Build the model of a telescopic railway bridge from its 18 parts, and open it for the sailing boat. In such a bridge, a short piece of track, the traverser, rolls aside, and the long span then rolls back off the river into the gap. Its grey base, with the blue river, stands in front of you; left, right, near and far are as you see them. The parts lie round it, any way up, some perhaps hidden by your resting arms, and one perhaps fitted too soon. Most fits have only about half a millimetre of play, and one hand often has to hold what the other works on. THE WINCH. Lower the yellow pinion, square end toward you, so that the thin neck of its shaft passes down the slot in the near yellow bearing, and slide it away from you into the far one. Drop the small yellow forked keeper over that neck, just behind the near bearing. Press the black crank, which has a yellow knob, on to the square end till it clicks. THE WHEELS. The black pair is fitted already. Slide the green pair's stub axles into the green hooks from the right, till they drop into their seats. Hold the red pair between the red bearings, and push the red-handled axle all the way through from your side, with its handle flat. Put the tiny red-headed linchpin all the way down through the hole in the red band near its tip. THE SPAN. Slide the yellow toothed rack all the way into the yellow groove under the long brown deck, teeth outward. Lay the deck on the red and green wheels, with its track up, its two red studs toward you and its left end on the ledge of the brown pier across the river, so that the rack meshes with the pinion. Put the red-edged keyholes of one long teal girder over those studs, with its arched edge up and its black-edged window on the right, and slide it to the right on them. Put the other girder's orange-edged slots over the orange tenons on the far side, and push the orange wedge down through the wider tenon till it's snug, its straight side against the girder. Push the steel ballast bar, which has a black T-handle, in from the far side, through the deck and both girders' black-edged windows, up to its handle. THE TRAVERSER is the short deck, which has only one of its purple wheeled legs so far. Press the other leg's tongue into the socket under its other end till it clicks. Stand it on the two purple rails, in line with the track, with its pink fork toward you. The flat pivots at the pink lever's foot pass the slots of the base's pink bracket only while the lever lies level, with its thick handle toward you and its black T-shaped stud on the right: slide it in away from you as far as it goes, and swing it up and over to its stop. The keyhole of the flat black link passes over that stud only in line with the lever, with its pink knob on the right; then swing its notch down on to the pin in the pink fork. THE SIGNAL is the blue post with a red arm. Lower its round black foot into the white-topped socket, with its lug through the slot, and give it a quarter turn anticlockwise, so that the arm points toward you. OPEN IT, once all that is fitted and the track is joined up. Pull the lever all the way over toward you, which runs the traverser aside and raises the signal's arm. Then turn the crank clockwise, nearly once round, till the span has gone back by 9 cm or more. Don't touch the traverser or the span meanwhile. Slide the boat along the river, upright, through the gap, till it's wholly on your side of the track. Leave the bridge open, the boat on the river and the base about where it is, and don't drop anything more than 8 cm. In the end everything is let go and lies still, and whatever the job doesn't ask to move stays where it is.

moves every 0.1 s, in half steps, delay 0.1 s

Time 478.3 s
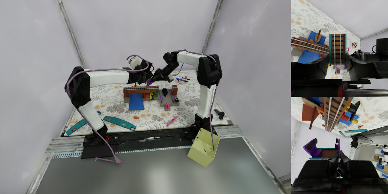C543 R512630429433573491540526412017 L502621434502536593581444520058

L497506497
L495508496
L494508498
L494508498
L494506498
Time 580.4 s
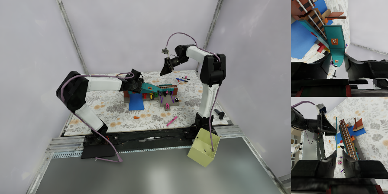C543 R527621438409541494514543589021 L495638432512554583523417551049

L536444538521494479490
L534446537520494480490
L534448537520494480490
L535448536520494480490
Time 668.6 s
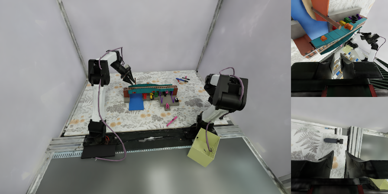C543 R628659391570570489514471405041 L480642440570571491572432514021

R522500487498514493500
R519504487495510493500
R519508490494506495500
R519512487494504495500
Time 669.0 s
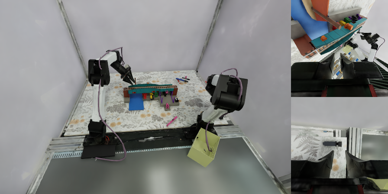C543 R630660391571569487509473404041 L480642440570571491572432514021

R515508489493504496500
R511504491491502498500
R508498494491500498500
R507498492491500498500
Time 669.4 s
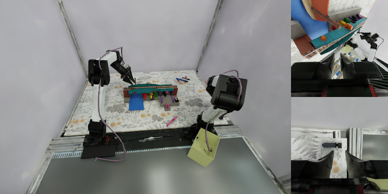C543 R631661390571569487508474404041 L480642440570571491572432514021

R507498492490500499500
R506498490490502499500
R505500491490502499500
R504498493493500499500
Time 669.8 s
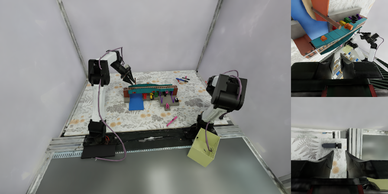C543 R632662390571569485507472404041 L480642440570571491572432514021

R503494497
R502492501
R502494501
R500494503
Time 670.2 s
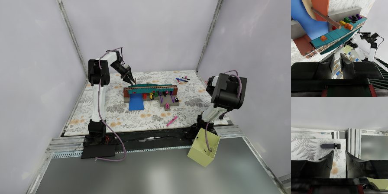C543 R632662389572568484507470405041 L480642440570571491572432514021

R500494503
R500496503
hold
hold
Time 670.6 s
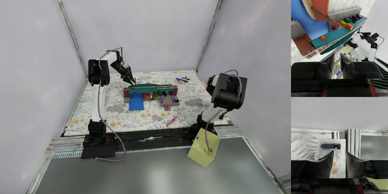C543 R632661390572568484507470405041 L480642440570571491572432514021

hold
R504504501
R508508499
R511512499
R513516500
R511522502
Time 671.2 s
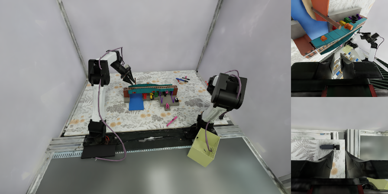C543 R634661389572568483506470405041 L480642440570571491572432514021

R513526500
R507528498
R505530497
R506532500
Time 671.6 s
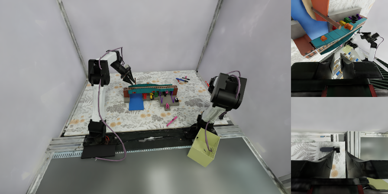C543 R636661389573567484506470405041 L480642440570571491572432514021

R503530500
R498528499
R494526500
R493526499
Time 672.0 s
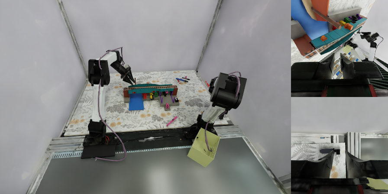C543 R637662389573566484506470405041 L480642440570571491572432514021

R493526499
R493526499
R493522499
R493514502
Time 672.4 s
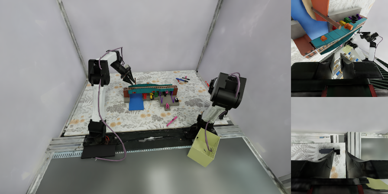C543 R637664388572567483507469405041 L480642440570571491572432514021

R496506505
R497504503
hold
hold
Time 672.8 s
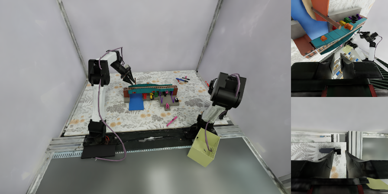C543 R636665389572568485507471405041 L480642440570571491572432514021

hold
R503502497
R505506497
R510508495
R511510496
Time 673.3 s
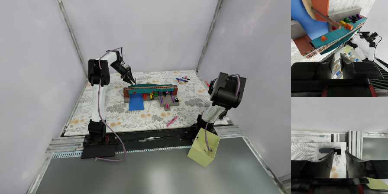C543 R637666388571568484507470405041 L480642440570571491572432514021

R508506499
R506504502
R503500503
hold
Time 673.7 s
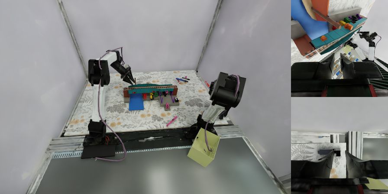C543 R638667388571568484507470405041 L480642440570571491572432514021

hold
R500500500500500500460
R500500500500500500460
R500500500500500500472
